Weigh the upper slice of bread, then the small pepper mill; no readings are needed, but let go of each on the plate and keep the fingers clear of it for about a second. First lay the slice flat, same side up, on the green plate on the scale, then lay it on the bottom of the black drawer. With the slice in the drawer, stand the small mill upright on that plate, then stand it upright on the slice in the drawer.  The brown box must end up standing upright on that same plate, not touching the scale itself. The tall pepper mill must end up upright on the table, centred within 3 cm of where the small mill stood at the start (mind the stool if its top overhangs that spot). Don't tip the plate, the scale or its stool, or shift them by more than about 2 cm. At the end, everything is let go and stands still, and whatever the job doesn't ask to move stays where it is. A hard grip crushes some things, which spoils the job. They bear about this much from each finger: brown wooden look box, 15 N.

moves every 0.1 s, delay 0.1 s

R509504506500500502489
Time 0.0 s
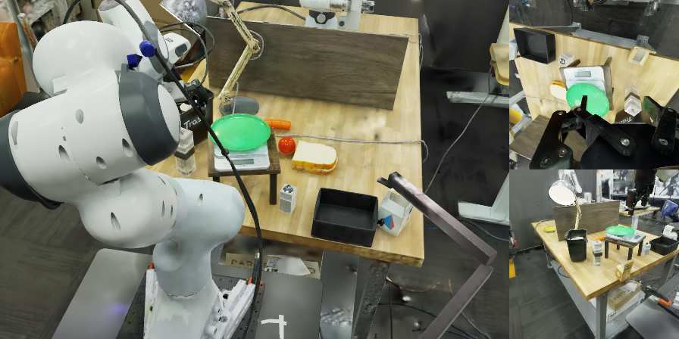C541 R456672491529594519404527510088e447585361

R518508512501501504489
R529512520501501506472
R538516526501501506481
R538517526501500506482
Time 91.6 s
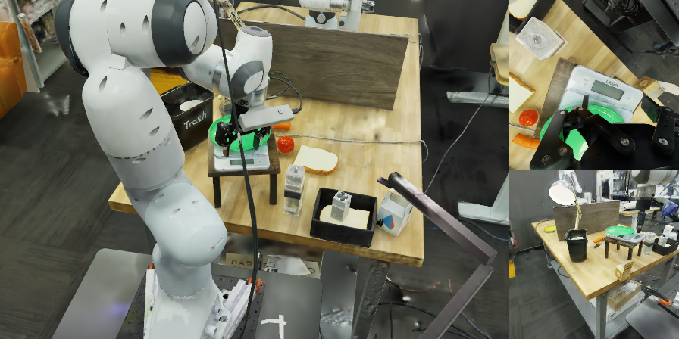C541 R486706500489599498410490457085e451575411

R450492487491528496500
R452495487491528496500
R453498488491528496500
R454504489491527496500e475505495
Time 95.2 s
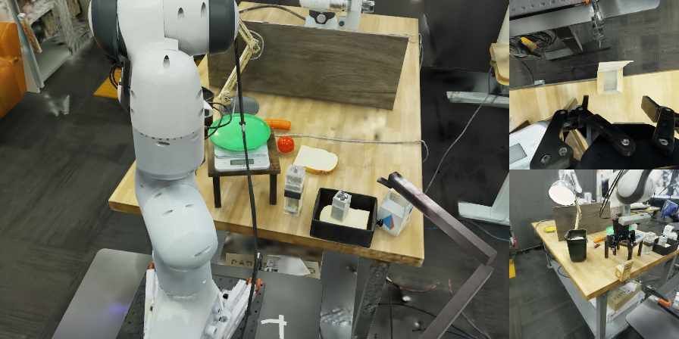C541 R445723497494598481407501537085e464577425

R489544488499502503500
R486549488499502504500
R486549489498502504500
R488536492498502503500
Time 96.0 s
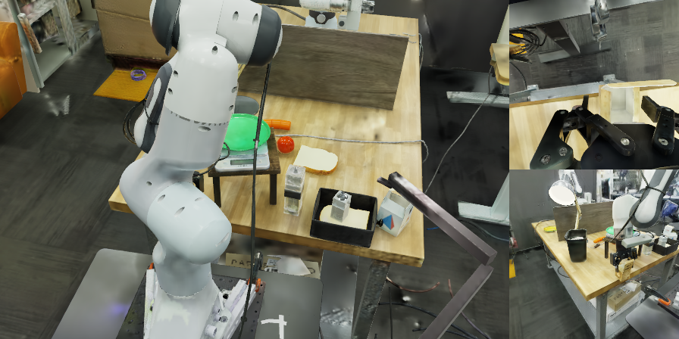C541 R442745490491598481407499538085e481587441

R498505504
R500501505
R501500505
R502499504
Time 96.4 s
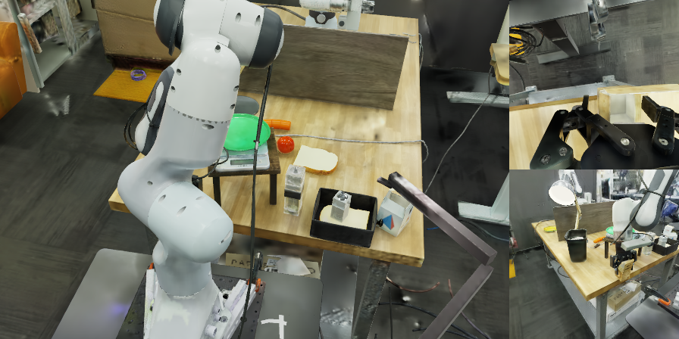C541 R441747490490598480407499538085e482589444

R502500504
R502500503500500498473
R501499502500500498473
R501499501500500499475
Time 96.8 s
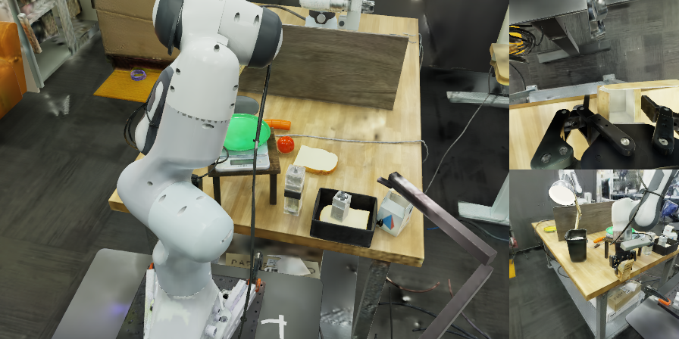C541 R441747491491598481408499538077e481589444

R501499500500500499485
R503499499500500499494
R503499498
R502499498
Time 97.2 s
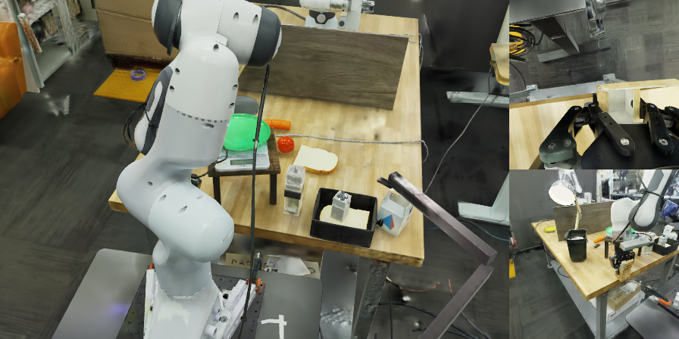C541 R441747492492598481408500539057e481589444

R502499498
R502499498
R502499498
R502499498
R502499498
R502499498
R502499498
R501499498
hold
R500496499
R500492500
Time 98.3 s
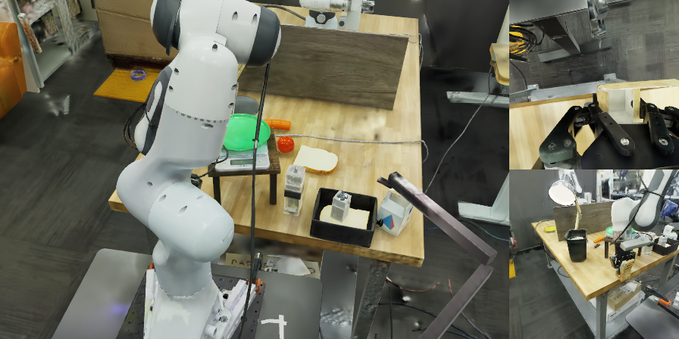C541 R442747491492598481408500539057e480589444

R499486500
R499480499
R499479499
R501479498
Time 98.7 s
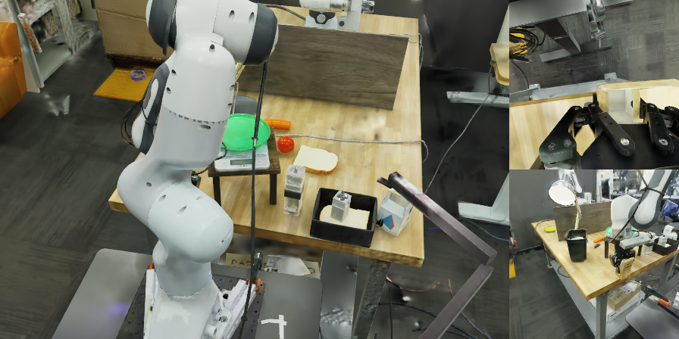C541 R441744492493598481408501539057e479587441

R502485498
R502491498
R501495499
R499497499499499503500
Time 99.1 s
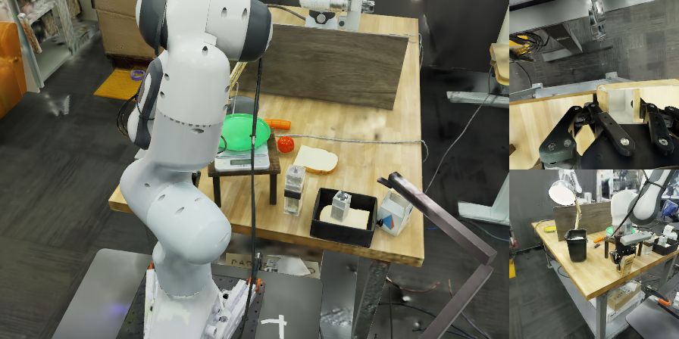C541 R442740491495598482408502539057e476584437

R498498500499499503500
R497498501499499503500
R498498501499499503500
R498499501
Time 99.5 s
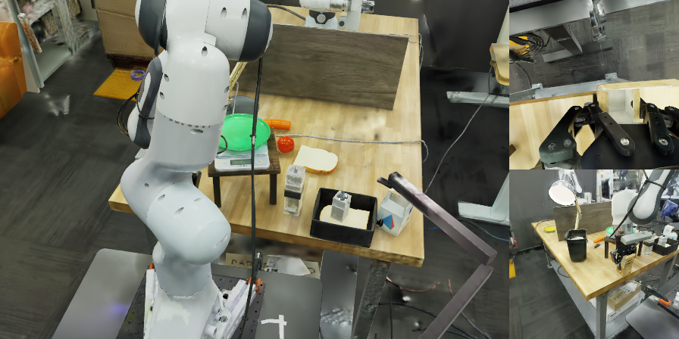C541 R442739491494598481408501539057e476584437

R498500502
R498500502
R498501501
R498501502
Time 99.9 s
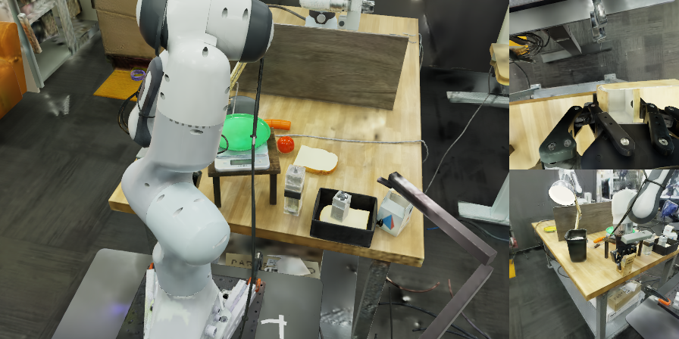C541 R442739491493598481408500538057e477584437

R498501502
R498501502
R498501501
R498501501
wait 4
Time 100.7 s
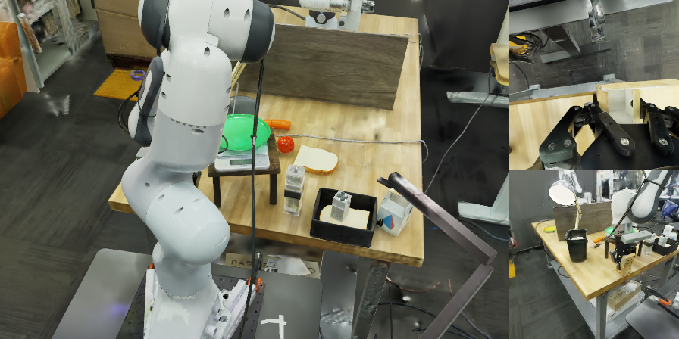C541 R442739491492598480408500538057e477584437

hold
hold
R501492500
R501485500
R503468504
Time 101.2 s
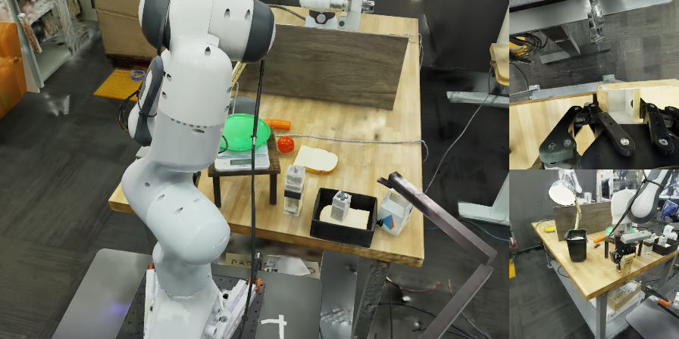C541 R441739491491597480408499538057e477584436

R507454508
R513443512502499496500
R519440513502498493500
R526442513502498491500
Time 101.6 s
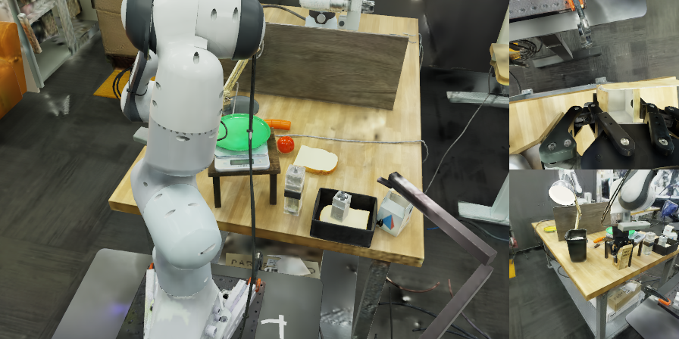C541 R438728494484596479409493540057e473580429

R531444515503497488500
R536446519503497488500
R537446523503498491500
R541450526502499494500
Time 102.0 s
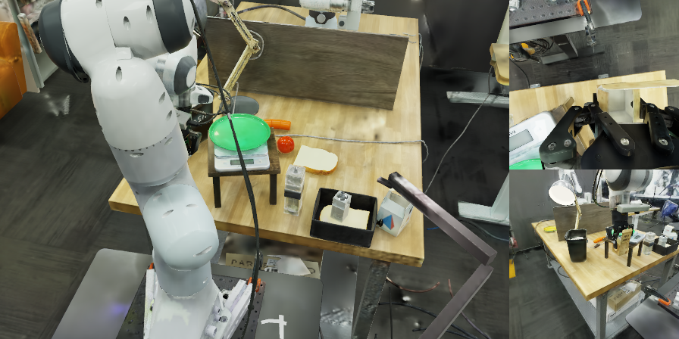C541 R443710499488597479408497538057e446576416

R543455528502500497500
R544462527
R545469526
R538477521
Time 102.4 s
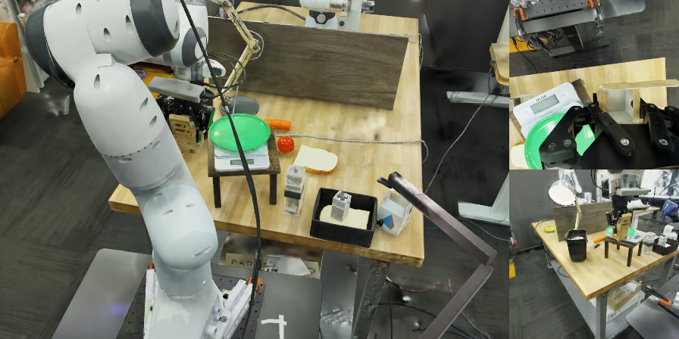C541 R452698507491598481407499538057e442577414

R537482522
R538485524
R534489522
R535493525
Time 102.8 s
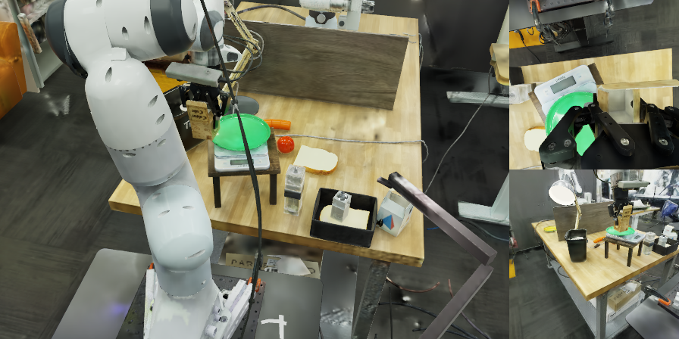C541 R465691513493598481407501536057e450576418

R537496527
R532498525
R533501527500503502500
R534502527500503502500
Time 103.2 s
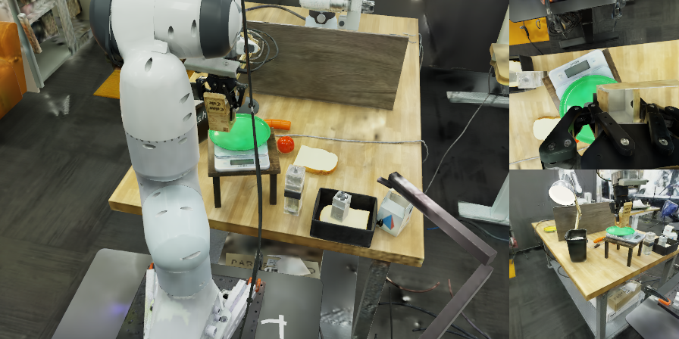C541 R475689519494598481407502536057e465577422

R530503523500503502500
R524511520500503502500
R517517516
R510516512
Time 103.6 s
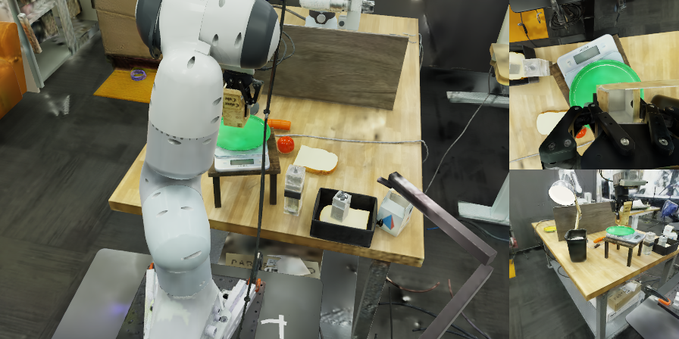C541 R485691525491598481407499537057e479580426

R505517509
R503516508
R503515507500501497500
R503514507501501497500
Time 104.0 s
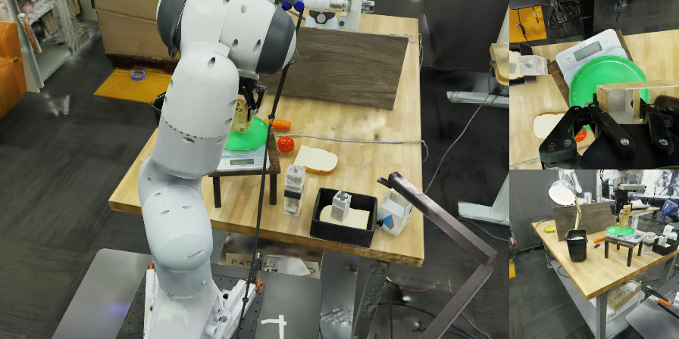C541 R486695526490597479407498537057e486583429

R503513507502502497500
R504511507502502497500
R504511508503502497500
R504510508503502497500
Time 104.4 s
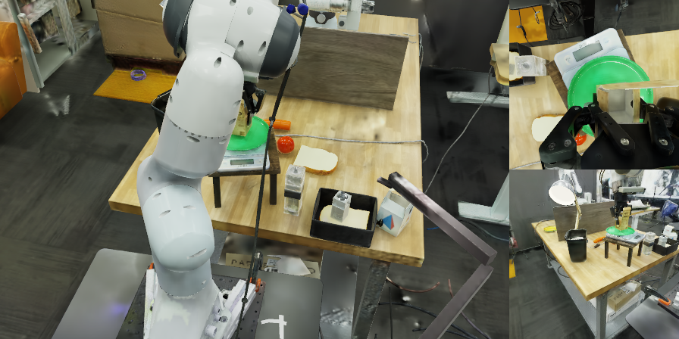C541 R486698525490597478407499537057e487584430

R504510508503502497500
R504510507503502497500
R504510507503501497500
R504509507503501497500
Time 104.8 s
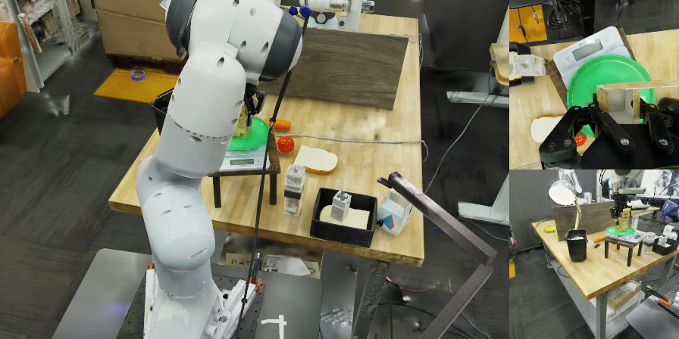C541 R486699526490597478407498537057e488585431

R503508507503502497500
R503506507503502497500
R504505507503502497500
R504505507503502497500
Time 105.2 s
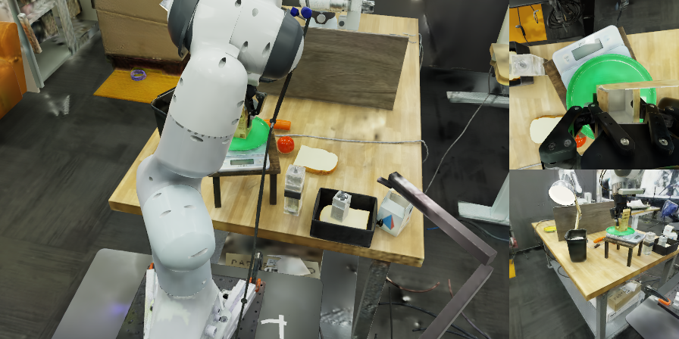C541 R486700526489597478407498537057e489585431

R504505507503502497500
R503505505502501497500
R501504502
R500503500
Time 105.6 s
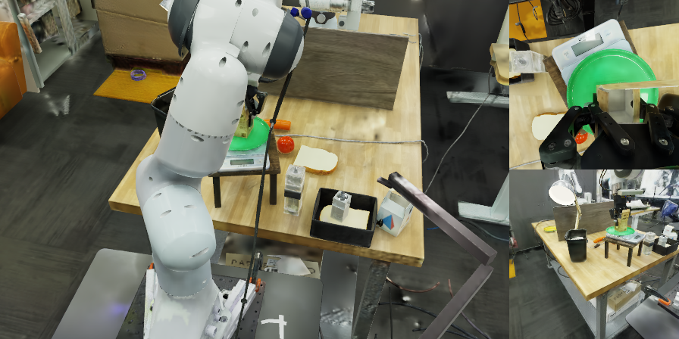C541 R487701528491598480407500538057e489585431

hold
hold
hold
hold
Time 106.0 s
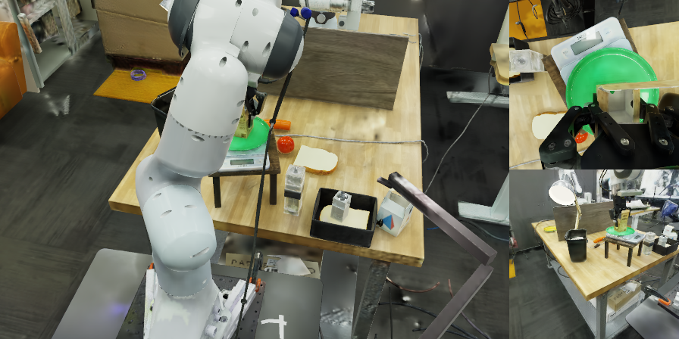C541 R486701528492598480408500538057e489585432

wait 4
R501500498500500500527
R501500498500500500527
R501499498500500500524
R501498500501500500515
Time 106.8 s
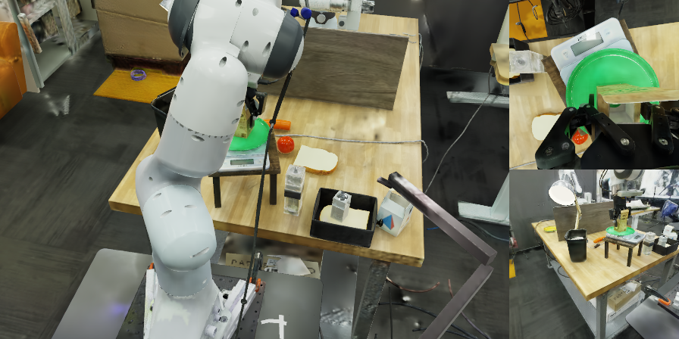C541 R486702527492598480408500538069e489585432

R502486503501500500506
R503475505
R503458508
R502443510
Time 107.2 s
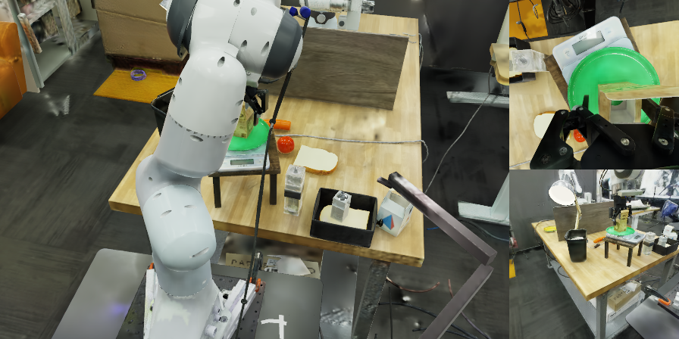C541 R487700528493598481408501539084e488585431

R502434509
R502431508
R500440506498498502500
R499450504498498503500
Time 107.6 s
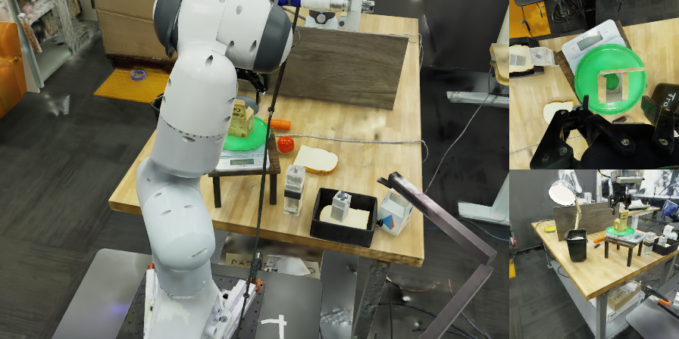C541 R489684532495598483408502539084e484583429

R497467500497498504500
R496480498497499504500
R495489497497499505500
R495492497498498505500
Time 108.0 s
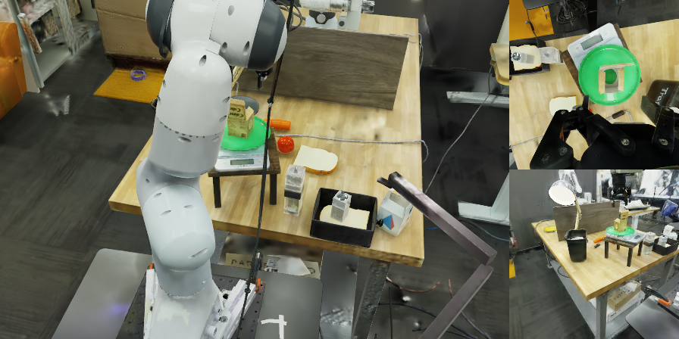C541 R490676534496598483408503539084e482582428

R495493497498498505500
R495493497498498504500
R496494498498499504500
R498495499
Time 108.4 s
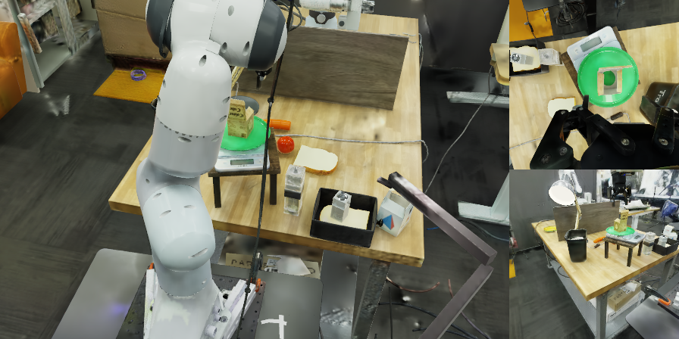C541 R489675533494598482408502539084e482582428

R498498500
hold
R500502501
R500502501
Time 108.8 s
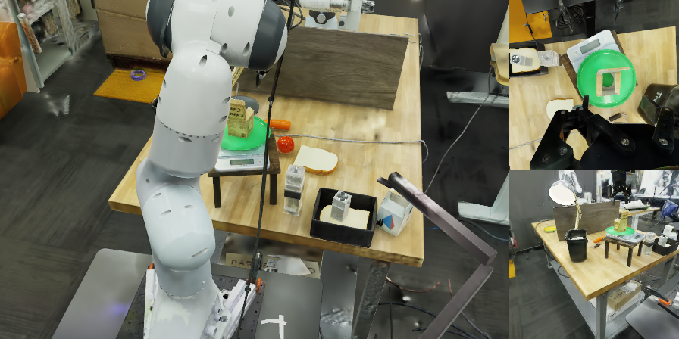C541 R489674533492598481407500538084e482582429

hold
hold
hold
hold
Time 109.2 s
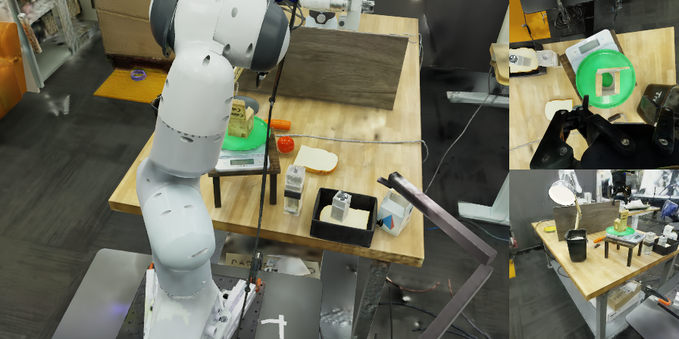C541 R489674533491598481408499538084e483582429

hold
hold
hold
hold
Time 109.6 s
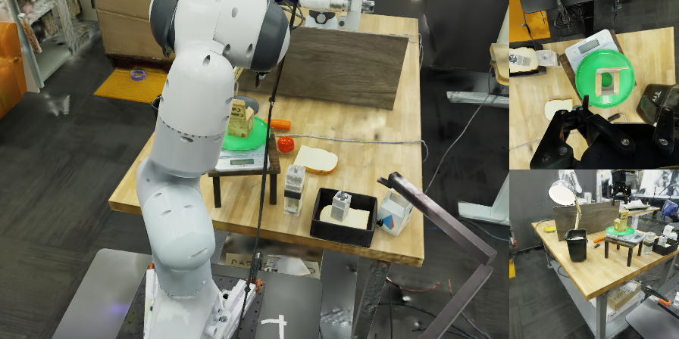C541 R489674533491598481407499538084e483582429

hold
hold
hold
hold
